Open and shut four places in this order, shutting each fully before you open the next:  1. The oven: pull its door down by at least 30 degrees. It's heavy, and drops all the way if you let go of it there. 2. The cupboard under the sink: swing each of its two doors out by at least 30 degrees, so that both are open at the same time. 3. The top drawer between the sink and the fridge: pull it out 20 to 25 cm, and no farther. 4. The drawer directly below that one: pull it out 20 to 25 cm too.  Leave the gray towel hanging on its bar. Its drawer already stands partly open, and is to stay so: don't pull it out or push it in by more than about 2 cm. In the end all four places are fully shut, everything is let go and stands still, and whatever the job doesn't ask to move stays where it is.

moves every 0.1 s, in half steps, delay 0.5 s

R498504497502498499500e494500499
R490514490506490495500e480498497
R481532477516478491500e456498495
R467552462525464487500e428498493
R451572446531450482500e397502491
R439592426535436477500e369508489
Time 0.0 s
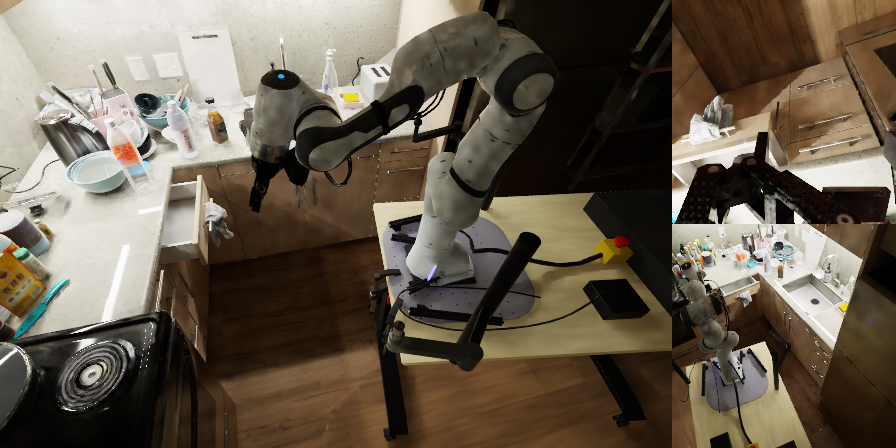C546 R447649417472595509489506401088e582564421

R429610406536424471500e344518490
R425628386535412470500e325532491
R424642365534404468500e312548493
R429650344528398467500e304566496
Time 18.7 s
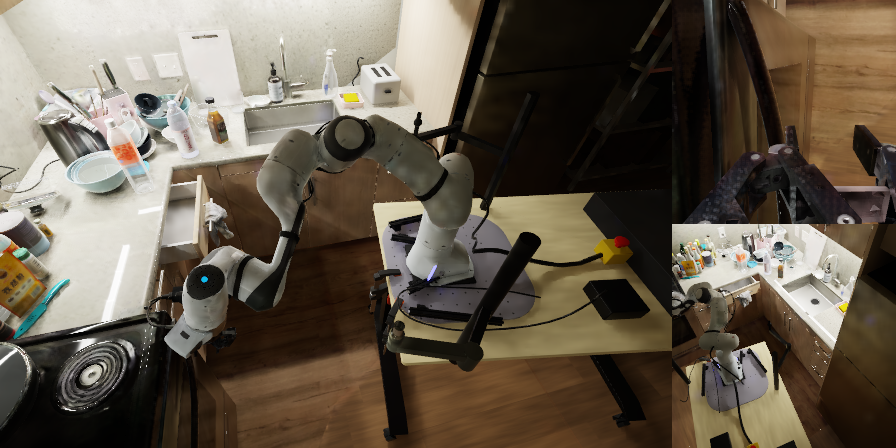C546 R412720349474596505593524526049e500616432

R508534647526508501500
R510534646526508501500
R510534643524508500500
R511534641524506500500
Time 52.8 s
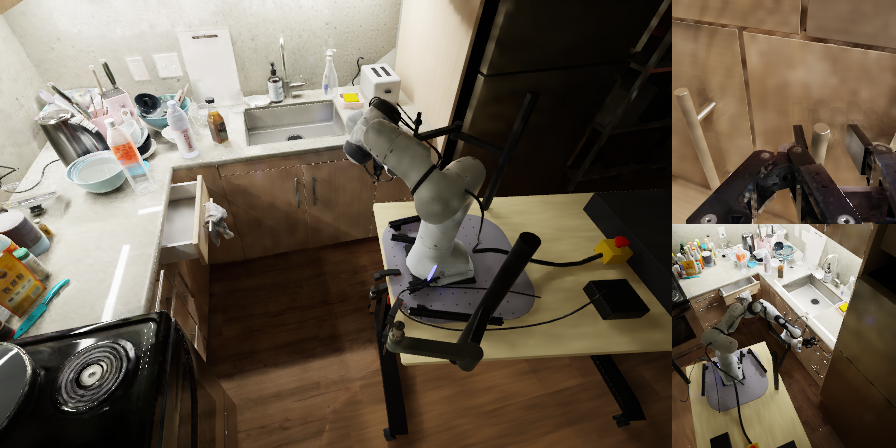C546 R573743620513535593492407536038e527641491

R499506498
R500504500
hold
R499500498500500500471
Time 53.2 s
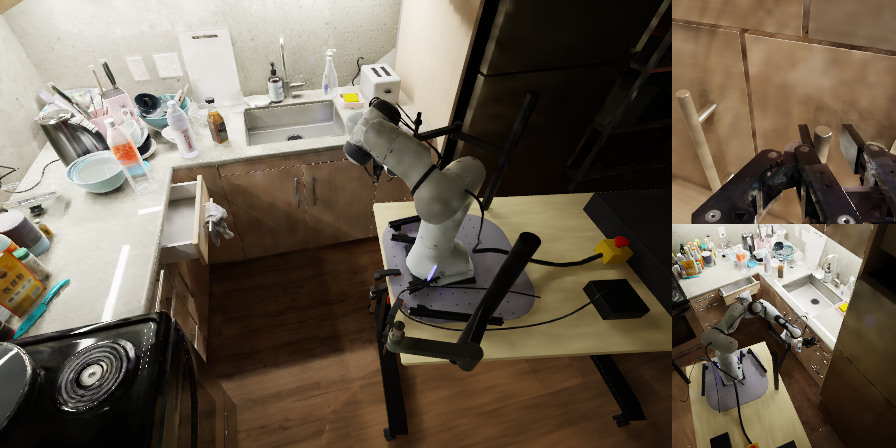C546 R572743621513535593492407536030e527641491

R499498498501500502471
R500498497501500502474
R499498496501500502485
R506492474499504498488
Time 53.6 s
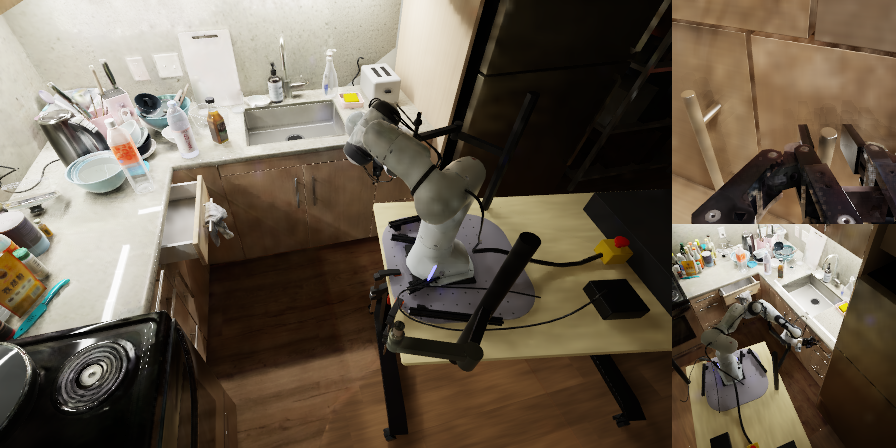C546 R572744620513536592491408537030e527642491

R511484455495508496488
R515482439491510494488e476456478
R519480427490514493490e473446473
R525480408485516489490
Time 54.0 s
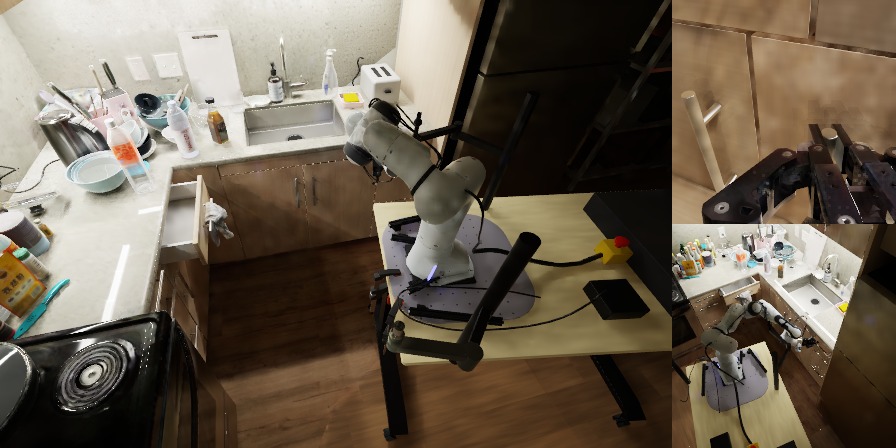C546 R572744620513536592491408537013e527642491

R530480394481518487490
R534482376475522483490
R538484361473524480490
R543488355471524477490e458444449
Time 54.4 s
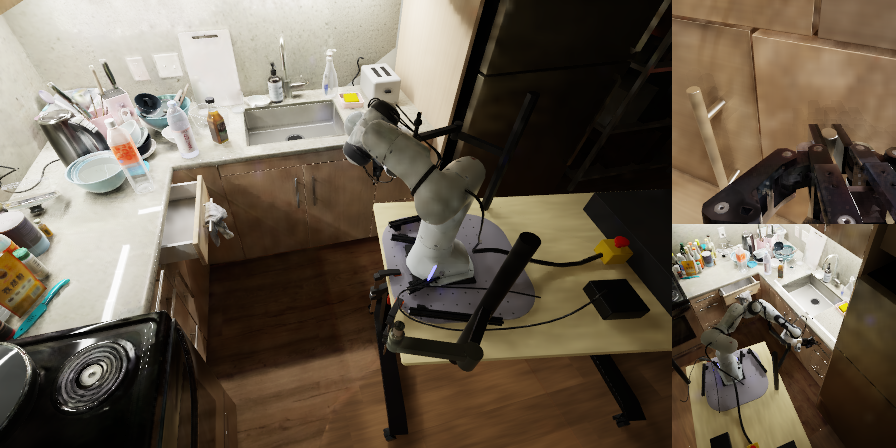C546 R573744618515537592491408539013e526641490

R546494353470522472490e456458446
R549494353470522472490
R552494351469522471490
R552492354470522472490
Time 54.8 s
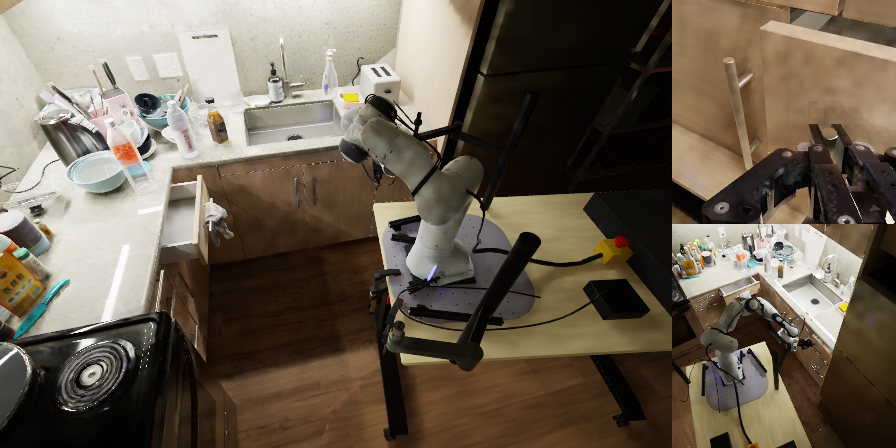C546 R575745608523545586488413548013e522636486

R551490356470522472490
R548488372474520474490
R542486388478516476490
R534486414485512479490
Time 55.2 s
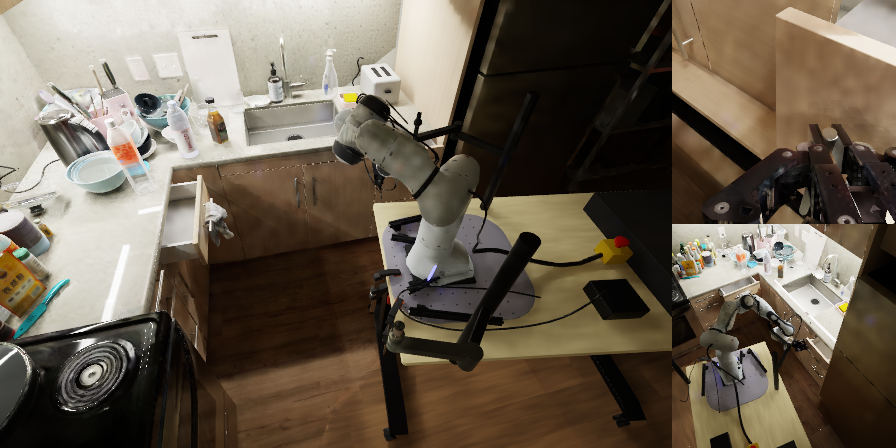C546 R580745591537553576484423561013e516633480

R528486433488510484490
R522486449493508487490
R518486460496506491490
R515486469497504492490
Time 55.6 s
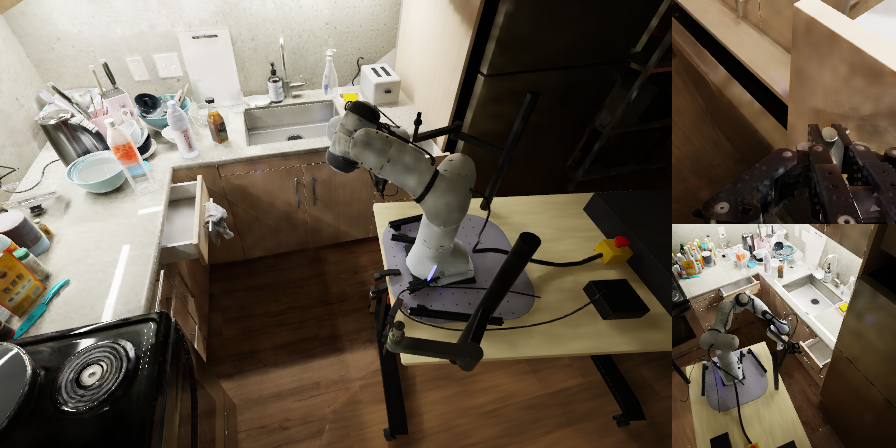C546 R584745575548559565482434573013e510635473

R514486475498504494490
R507488490502502499514
R500490503502500503514
R498490504502500503514
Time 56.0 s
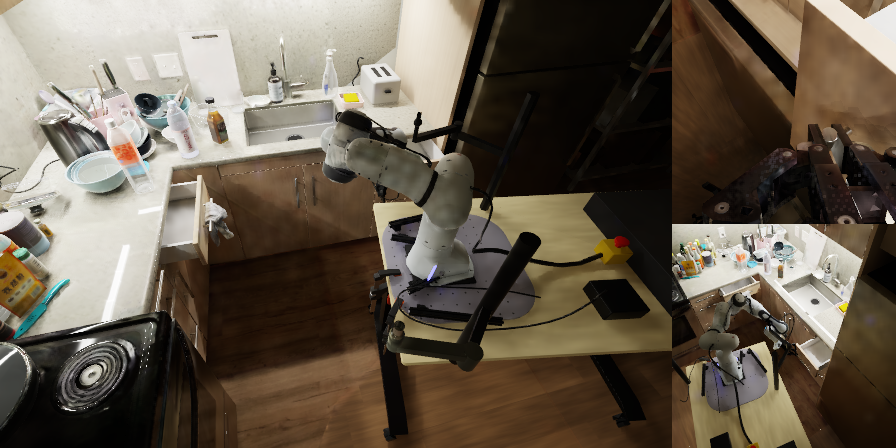C546 R586745565556560558481442579013e506640467

R498490504502500503505
R498490504
R498490504
R498490504
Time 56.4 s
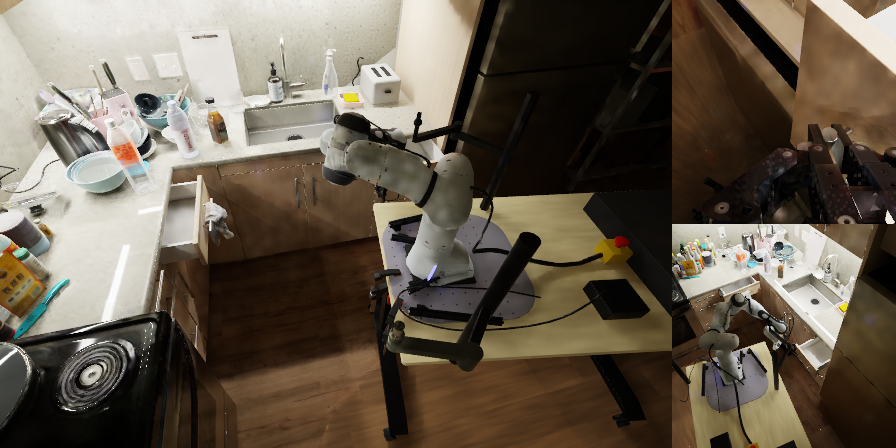C546 R586745564557560557480443580018e505641466

R500490503
R501490504
R504492502
R504494502
R503496500
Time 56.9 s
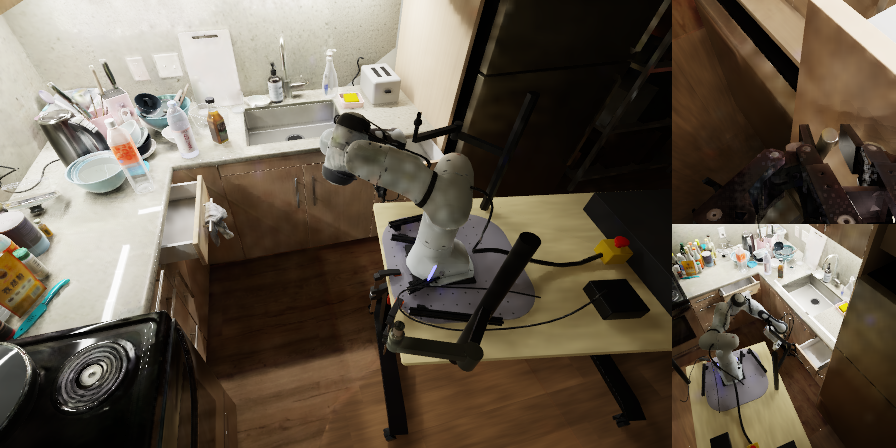C546 R586745564557560557480443580027e505641466

hold
hold
hold
hold
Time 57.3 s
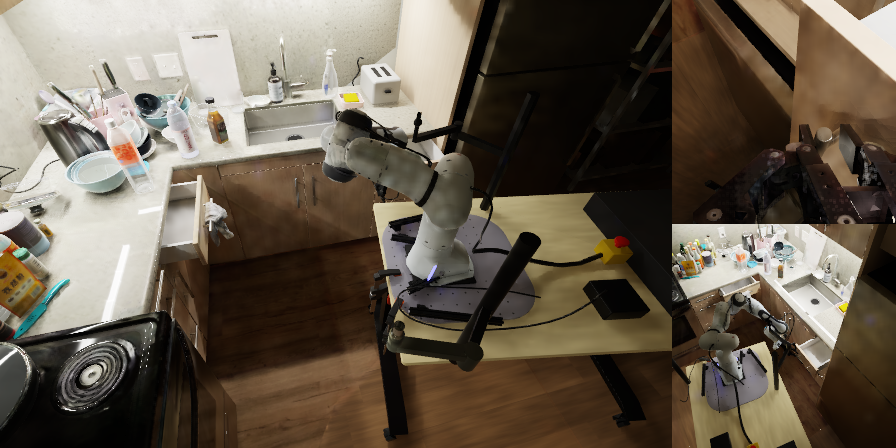C546 R586744564556561557482443580027e506639467

hold
R497508510503498498500
R495514521
R490514530506498501500
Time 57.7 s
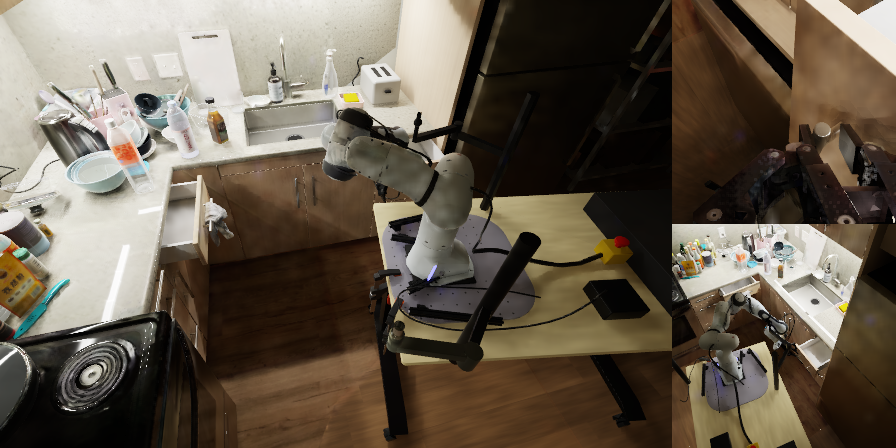C546 R587744564556560557482442579027e506638468

R485514538506498505500
R478510558511496509500
R470506581517494513500
R464506607525492517507
R462506624529490519507
R457508642534488520512
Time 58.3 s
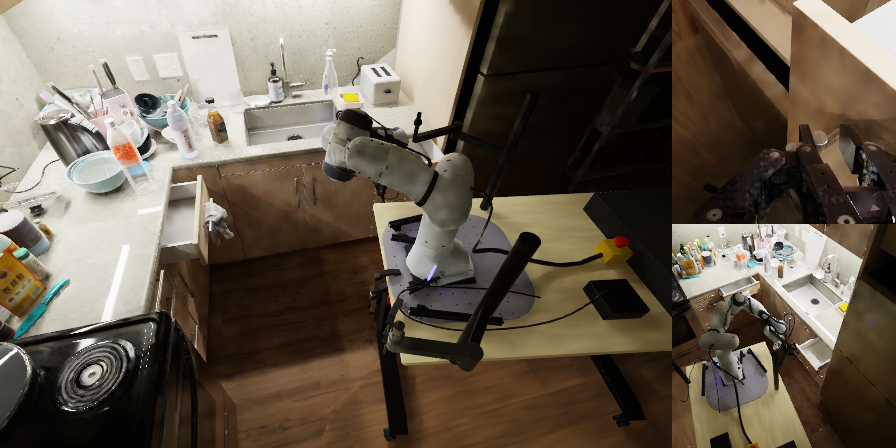C546 R586744565555560558482440578027e506638468

R458510654537486520507
R455510656538486522511
R455512656538486522506
R458514649534486520506
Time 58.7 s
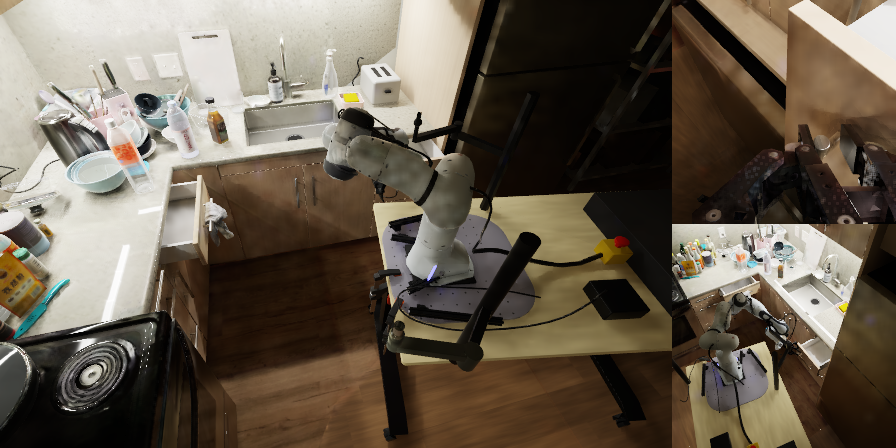C546 R584745572552557563483434573031e508639470

R457516642533486518500e552546558
R463518626529486516500e550548552
R467520611524486512500
R471516590518490511500
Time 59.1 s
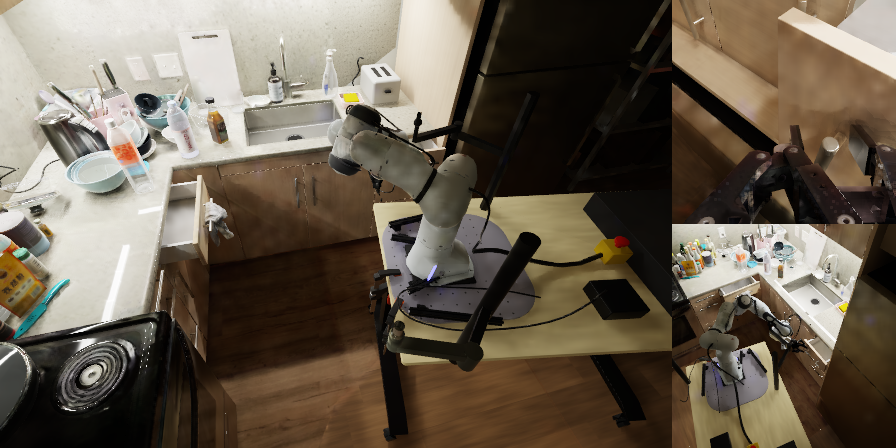C546 R579746590543549576485422560045e513639477

R472514574514492509500
R475516560511492509500
R476520552509494509500e532524526
R479524542505494506500e532520526
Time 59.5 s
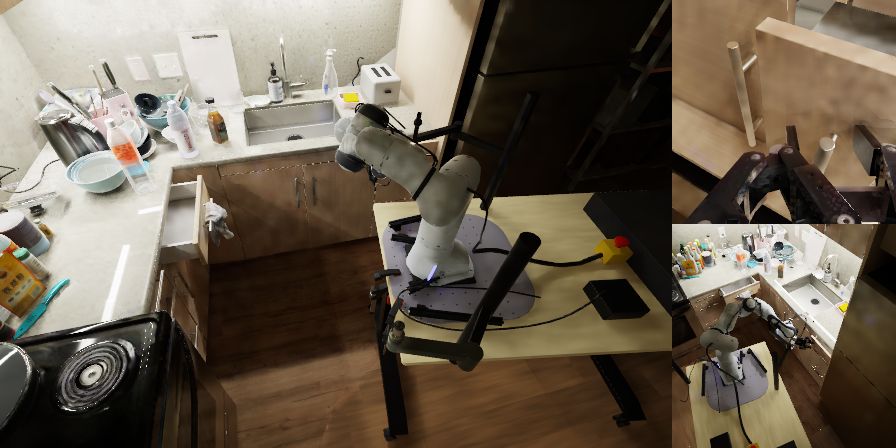C546 R575745607536540584488412547048e518642483

R483528535
R484526529
R484526526
R483524525496498501500
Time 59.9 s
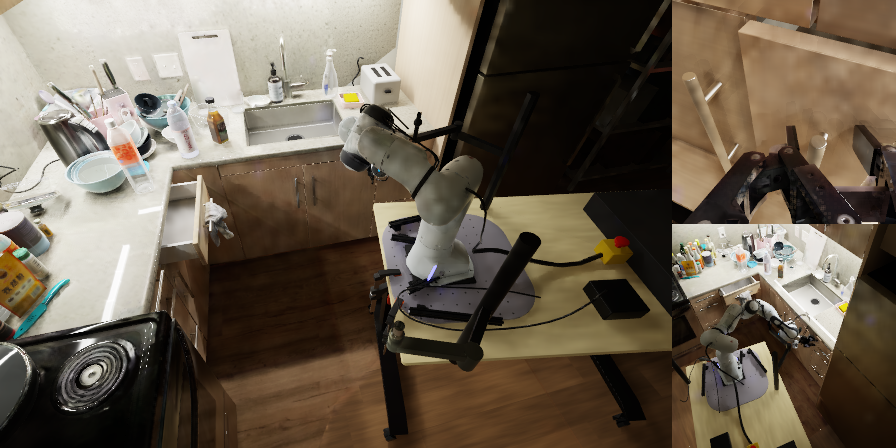C546 R573743618531533589490408538048e523644488

R480520527e528508522
R478518531e531508522
R474516536497496502500
R500500500500500500500
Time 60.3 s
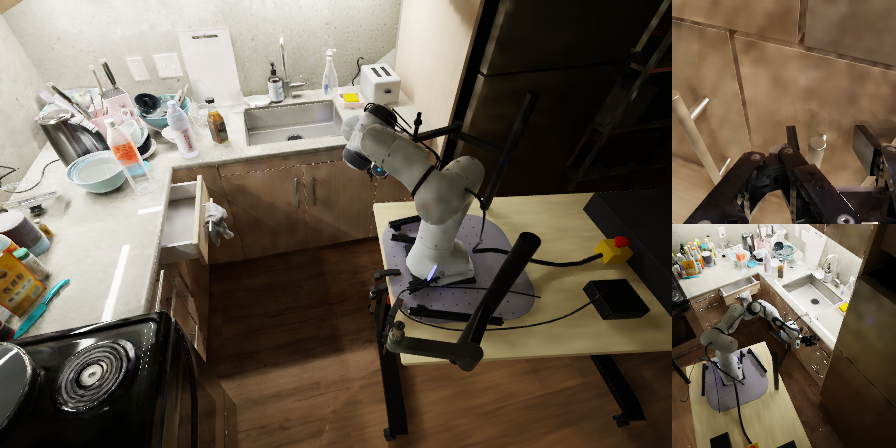C546 R572743622530531590491407535048e525645490

R500500500
hold
hold
R487510482497498502500
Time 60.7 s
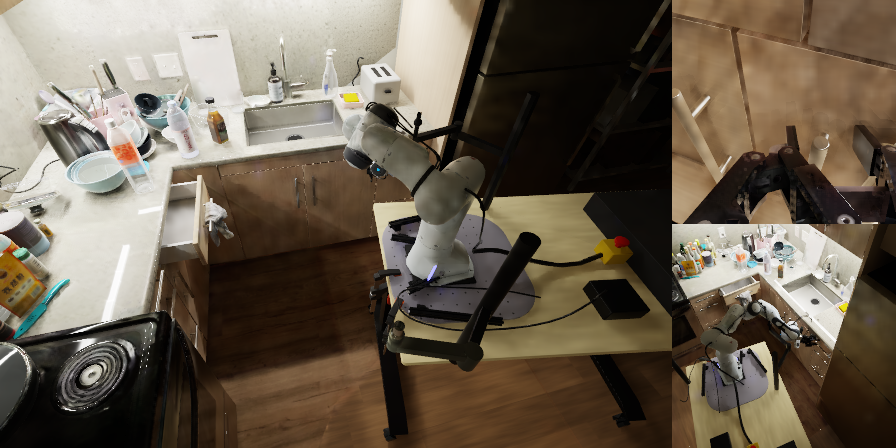C546 R572743622532531590491407536048e526644490

R476514468495496504500
R472512448494494505500
R471510432494494505500
R475498412495496504500
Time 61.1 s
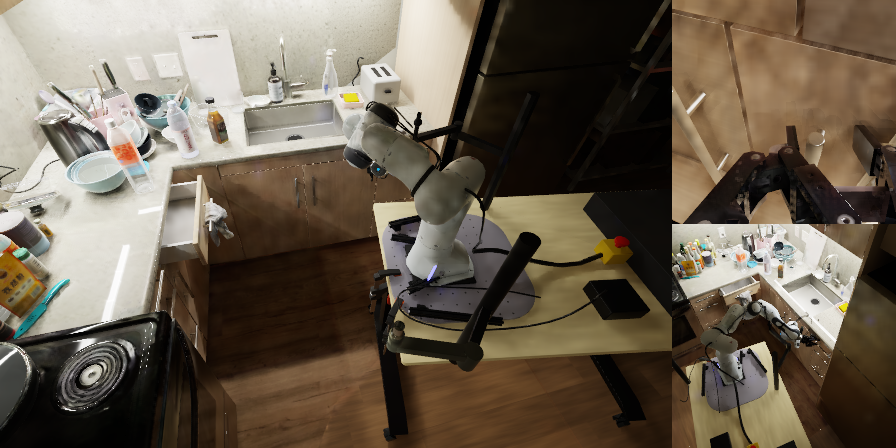C546 R573742622532531590491407535048e526644490

R478484398
R478482398498500504495
R476482406498500504495
R479494434498500504494
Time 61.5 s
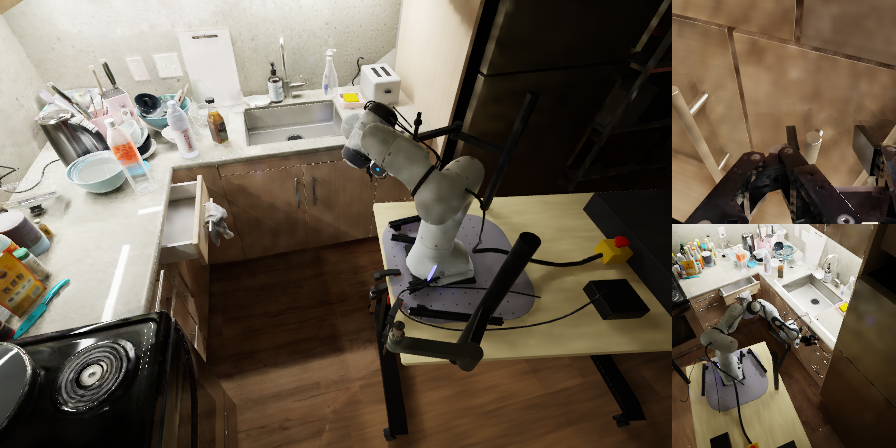C546 R571741620531531590490407536048e524642488

R484506457497498502500
R495510479
R502510489
R504510492
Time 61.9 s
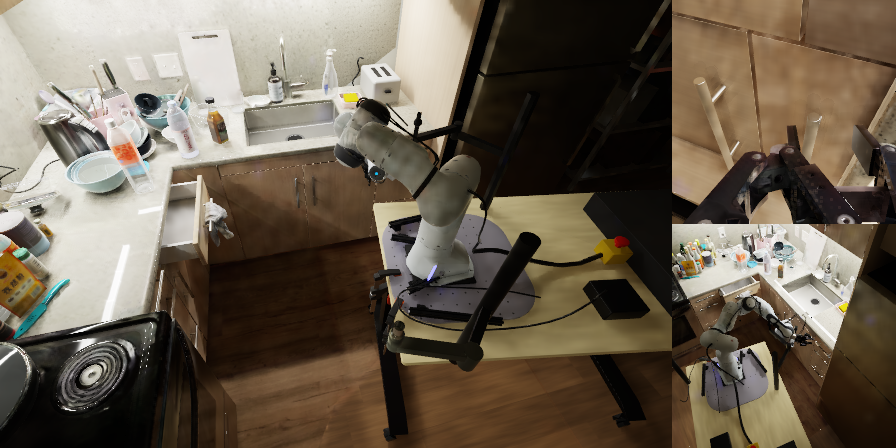C546 R567739609530532590490407536045e517637482

R503510493
R501510494
R501510494
R499510496
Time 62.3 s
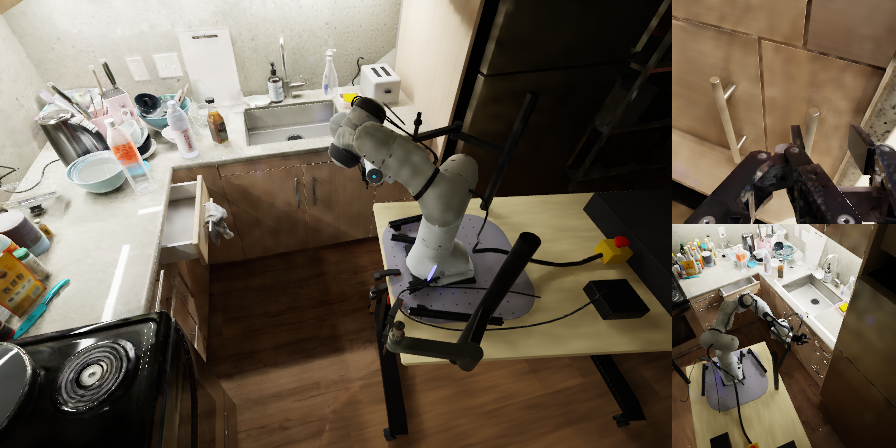C546 R564738603530532590489408537041e514634477

R499508496
R499506498
hold
hold
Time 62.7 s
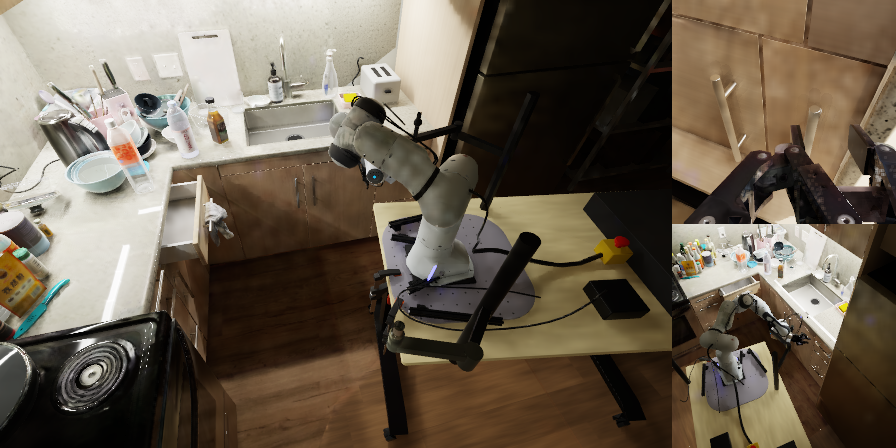C546 R565739603530532590489408537041e514634477

hold
hold
R503512508e501514504
R507540520e504552512
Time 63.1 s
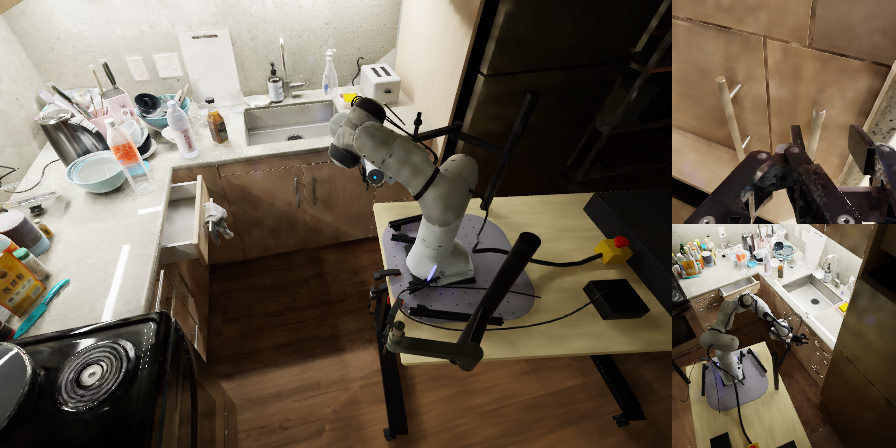C546 R565739602529533590490408537041e514634477

R513582535498496501500e507602520
R519630543497492502500e518656524
R524670540491490501500e528690522
R523684528488490501500e536696516
R516658518487490499500e535664507
R505604514492492499500e527614500
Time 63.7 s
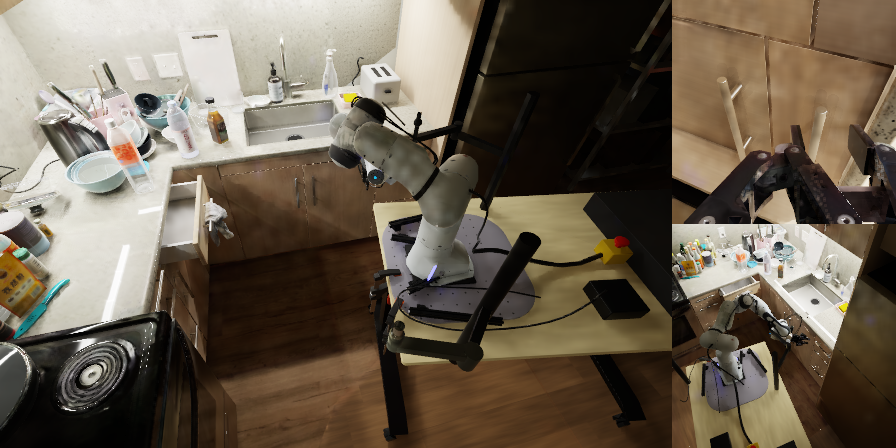C546 R565741602529533590491408537041e514636478

R498556514493496497500
R494524512
R494508512
R497506510
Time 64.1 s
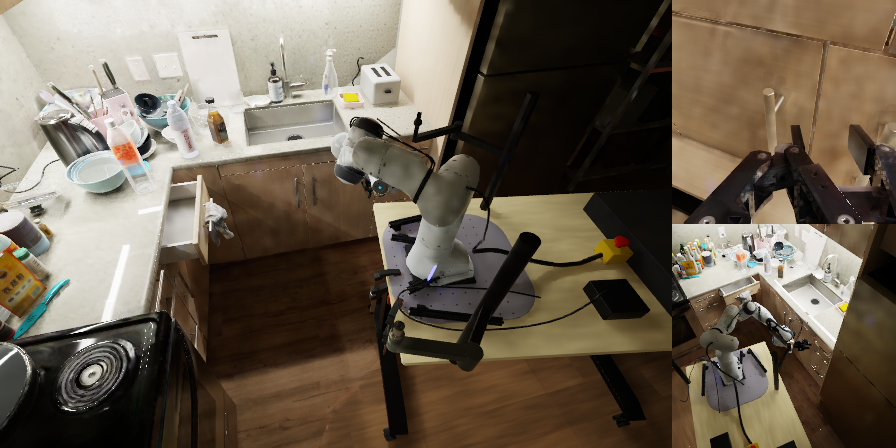C546 R568757606526535590492408538041e516652481

R501508504
R502510503
R503510500
R503508500
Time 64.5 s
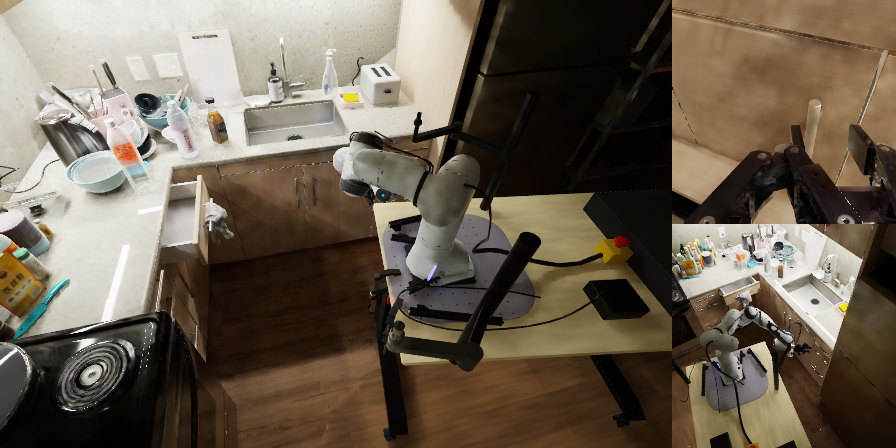C546 R569769607522537590490409539041e519665481

R502504499
hold
hold
R500496500
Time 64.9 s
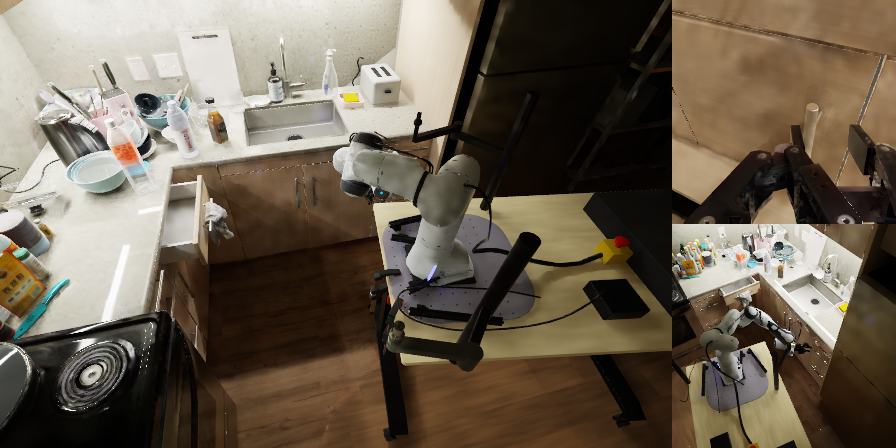C546 R569769607523538590490409541041e519665481

R500496500
hold
hold
hold
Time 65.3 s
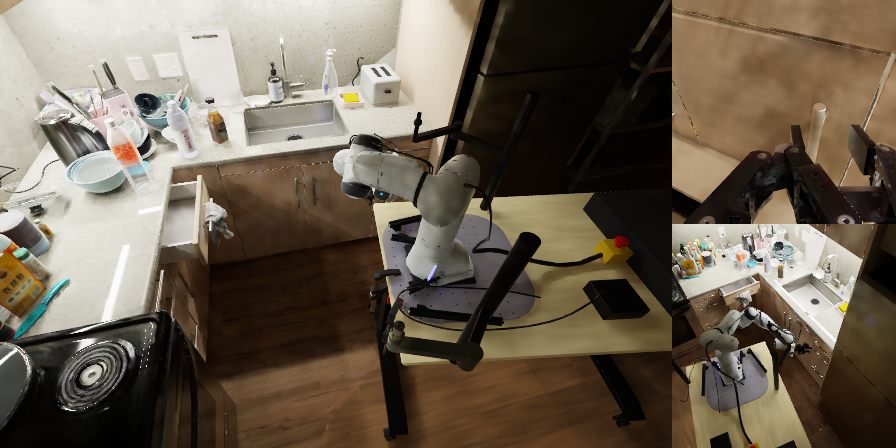C546 R569770607523538589490409541041e520667481

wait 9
R501510519
R504524536500500503500
R505534561e571508560
R505544578498498504500e596514574
R516538570
R526524556501500502500
R516516533500500500488
R501518514500498500488e530498520
